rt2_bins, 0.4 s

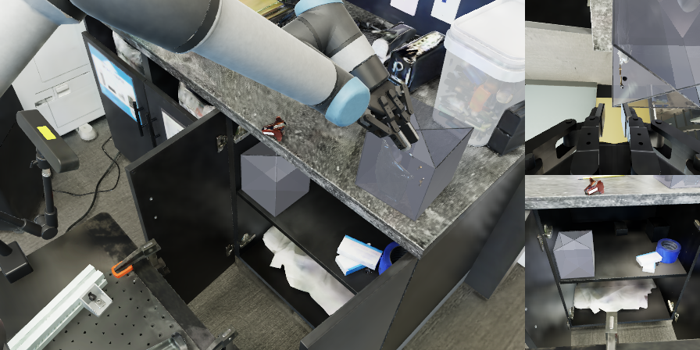R 769 -114 568, 11 -78 -62, 99 14 -1, 20. Camera 156 -459 1179, 43 52 -74, 78 -63 0

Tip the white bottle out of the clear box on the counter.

0 128 128 127 128 128 128 194
